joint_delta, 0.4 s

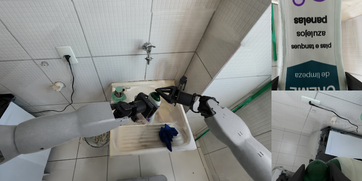R joints 4 -38 14 117 -112 -36 -4, 500 -93 308, 50 87 -7, 21 -20 -96, 31. L joints 56 47 -89 -116 -116 -18 14, 485 -68 231, 45 -74 -50, 86 52 1, 72. Torso joints -124. Base. Head -5 55. Camera 166 55 784, 59 -6 -81, -9 -100 1

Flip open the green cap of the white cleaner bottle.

R510514501472353503493495 L500500500500500501499460 B500500500
